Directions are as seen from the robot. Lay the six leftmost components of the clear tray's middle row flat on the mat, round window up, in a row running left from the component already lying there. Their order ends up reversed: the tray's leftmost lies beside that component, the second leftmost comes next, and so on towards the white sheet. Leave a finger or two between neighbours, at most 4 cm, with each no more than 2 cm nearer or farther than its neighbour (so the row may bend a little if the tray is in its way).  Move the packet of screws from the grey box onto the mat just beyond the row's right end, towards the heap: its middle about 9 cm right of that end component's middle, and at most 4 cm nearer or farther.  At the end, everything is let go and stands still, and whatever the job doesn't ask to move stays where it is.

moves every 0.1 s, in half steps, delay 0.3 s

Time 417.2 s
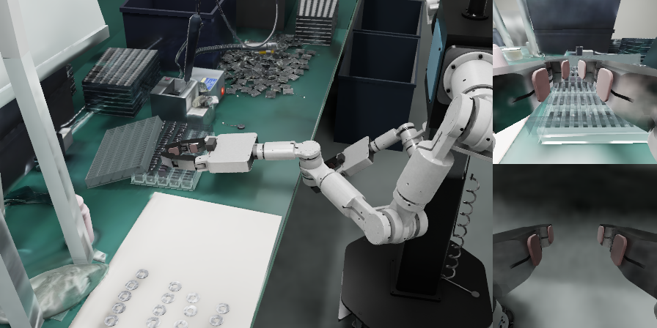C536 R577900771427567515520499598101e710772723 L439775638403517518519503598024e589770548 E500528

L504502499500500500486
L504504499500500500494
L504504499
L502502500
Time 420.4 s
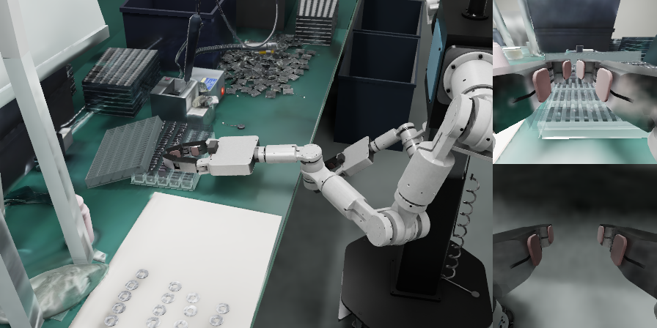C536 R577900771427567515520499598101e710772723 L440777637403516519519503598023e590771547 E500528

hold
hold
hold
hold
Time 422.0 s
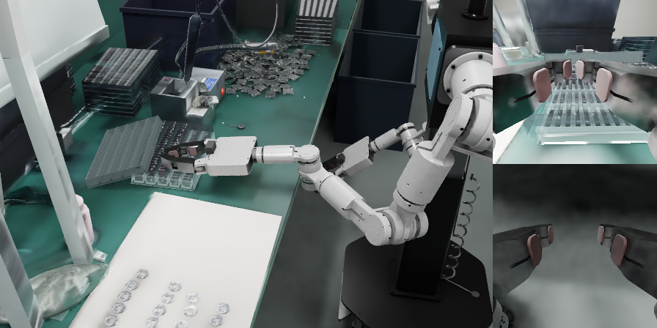C536 R577900771427567515520499598101e710772723 L438777637403516519520504598022e589770547 E500528

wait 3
L500496500
L500490500
L500484500
L502478500
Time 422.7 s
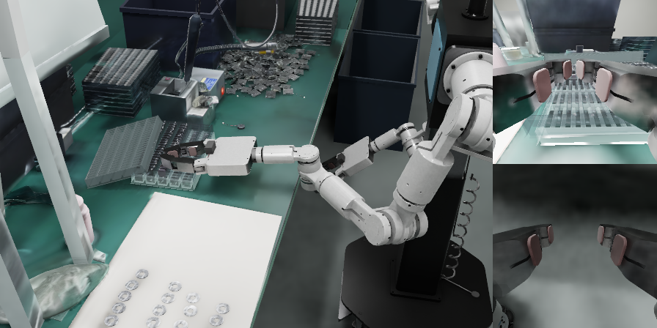C536 R577900771427567515520499598101e710772723 L438777637403516519519503598022e589770547 E500528

L502476508500500490540
L499476516498500480540
L498470519500498482515
L501478524501498484522
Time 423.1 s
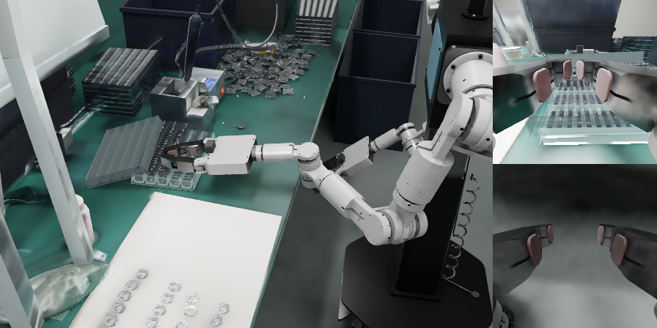C536 R576900771427567515520499598101e710772723 L438776635404521517518504598048e588769549 E500528

L501488526501500485523
L500492522502500487506
L500492520502500487500
L500494518502500489500e467470517
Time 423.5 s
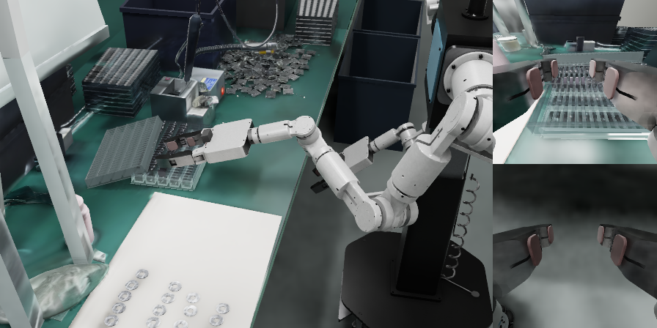C536 R576900771427567515519499598101e710772723 L439773641408536517518501598085e582764557 E500528

L499494516500498492519e465470511
L501494514498498492520
L500496512500500492505
L501496514500500492500
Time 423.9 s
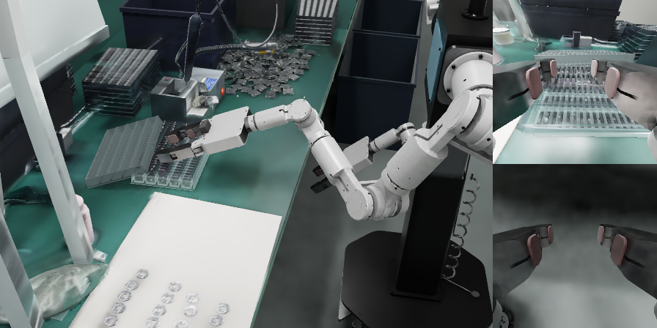C536 R576900771427567515519499598101e710772723 L439772644411542516517499598096e578760562 E500528

L502496510500498492500e475474507
L502494510501500494500e474474501
L500494508499500496500
L499498506501500496500
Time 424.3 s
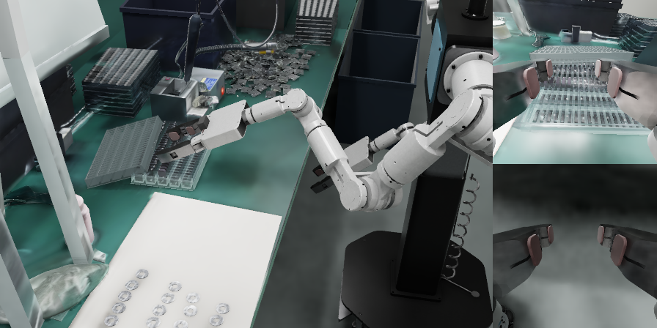C536 R576900771427567515519499598101e710772723 L440772647414548516517497599100e574755565 E500528

L500498508501500496500
L501498506e484482499
L503498506500500498500e483482495
L502500502499500496500
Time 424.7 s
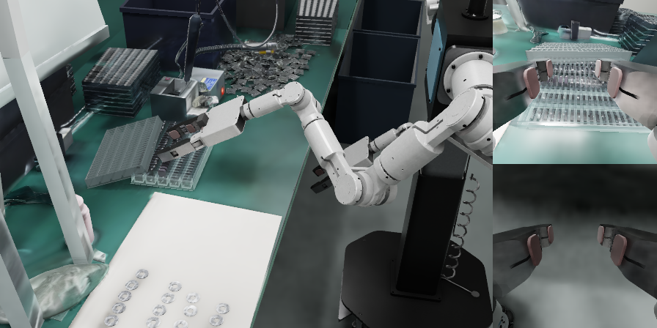C536 R576900771427567515519499598101e710772723 L440772649416551516516496599100e570752566 E500528

L501498504
L501498504
L503500504500500498500
L505502503e488486502
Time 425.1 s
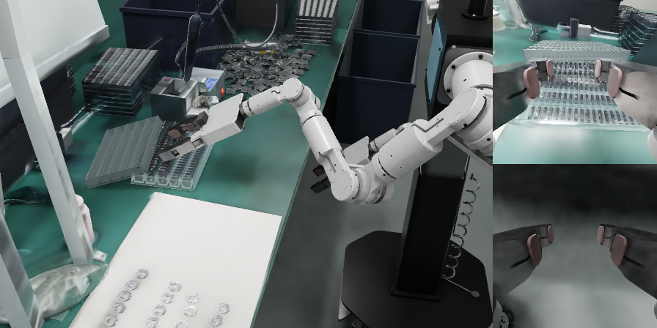C536 R576900771427567515519499598101e710772723 L441773650417553516516496599100e568749566 E500528

L503500506499500496500e488486500
L501498504
L501498504
hold
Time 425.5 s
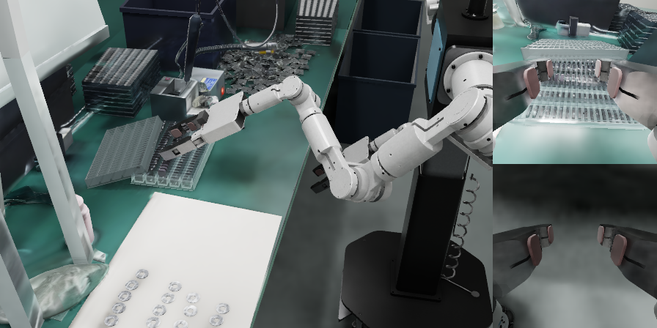C536 R576900771427567515519499598101e710772723 L441774650418555516516496599101e568748567 E500528

L500498500
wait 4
L498500500
L496502503
L496504503
hold
L500504500
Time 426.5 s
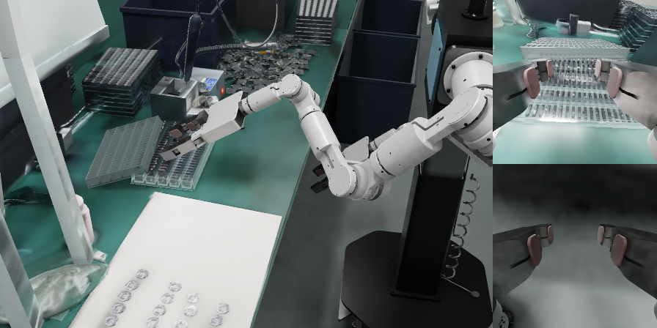C536 R576900771427567515519499598101e710772723 L441774650418555515516496599101e567747567 E500528

L500504500
L500506500
L500504500e493494495
L500504500e493494495
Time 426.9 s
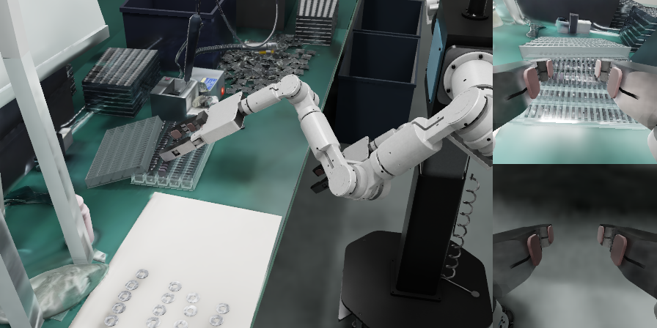C536 R576900771427567515519499598101e710772723 L441774651418555515516496599101e567747567 E500528

L500506498
L498504498
hold
L500504500
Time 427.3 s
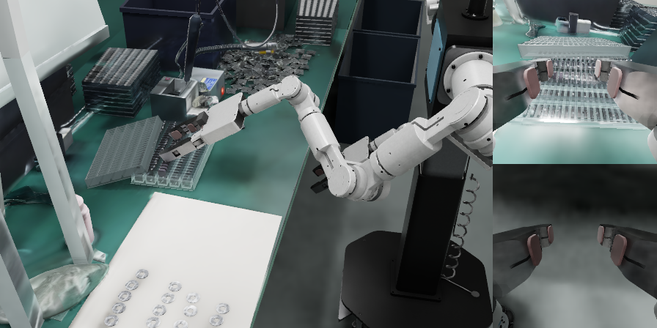C536 R576900771427567515519499598101e710772723 L441775651418555515516496599101e566747567 E500528

L500506500
L500504500
hold
hold
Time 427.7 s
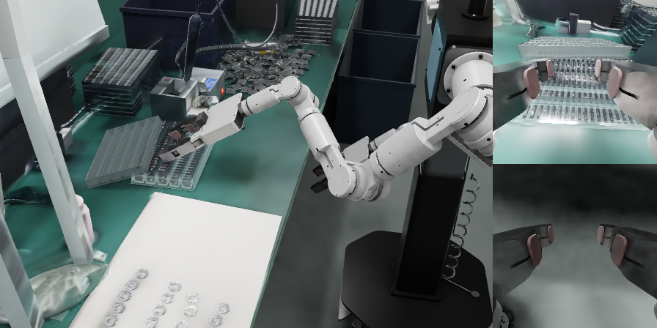C536 R576900771427567515519499598101e710772723 L441775651418555515516496599101e566747566 E500528

hold
L498502500
L498504500
L498502500
L498502500
L498502500
L496502501
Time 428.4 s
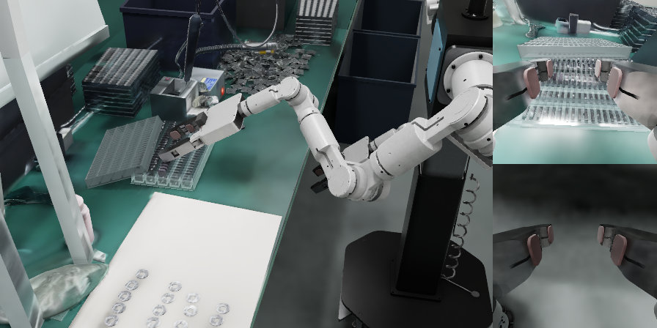C536 R576900771427567515519499598101e710772723 L440775651418555515516496599101e566747566 E500528

L496502501
L496502499
L498502500
L498504500
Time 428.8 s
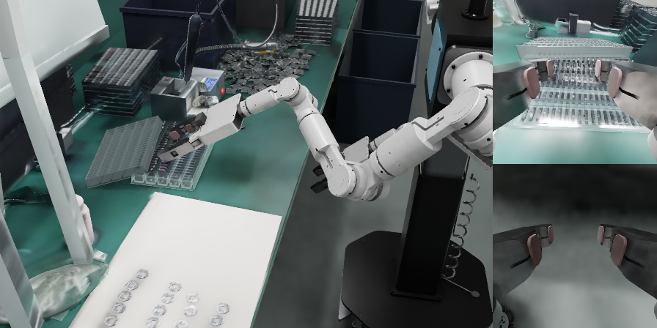C536 R576900771427567515519499598101e710772723 L440775651418555515516497599101e566747566 E500528

L496504501
L496504501
hold
hold
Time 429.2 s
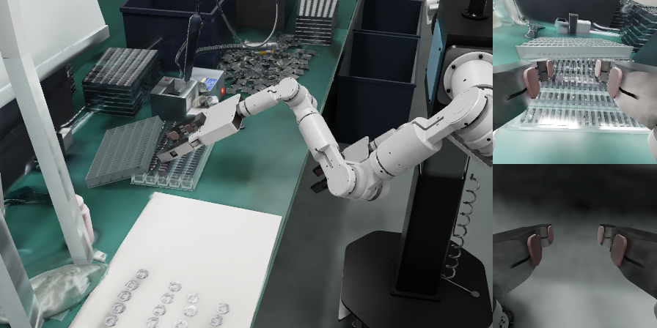C536 R576900771427567515519499598101e710772723 L439776651418554516517497599101e566746567 E500528

L502498500
L506498499
hold
hold
L498502500
